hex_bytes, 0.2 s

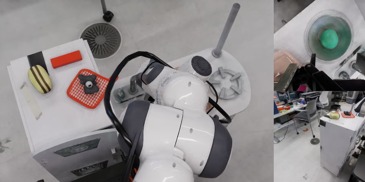R 77 1310 471, -31 95 -3, -92 -29 27, 73. Camera 1054, 0 93 38, 100 0 0

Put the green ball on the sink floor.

8028038048008008002DE
